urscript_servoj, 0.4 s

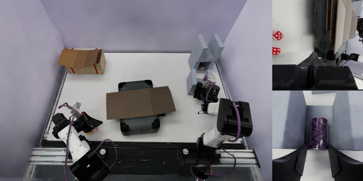R joints -12 87 23 37 -6 -2, 363 -364 52, 88 -8 -46, -10 -99 -2, 49. L joints 43 38 18 -60 61 11, 141 239 97, 66 -58 -48, 8 -58 81, 0. Camera -203 21 949, 54 2 -84, 0 -100 -2
servoj([-0.2174, 1.5193, 0.3983, 0.6425, -0.1013, -0.0400]) # right
rq_move(119) # right
servoj([0.7443, 0.6620, 0.3161, -1.0476, 1.0698, 0.1877]) # left
rq_move(255) # left

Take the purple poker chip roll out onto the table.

servoj([-0.2174, 1.5213, 0.3983, 0.6437, -0.0971, -0.0393]) # right
rq_move(181) # right
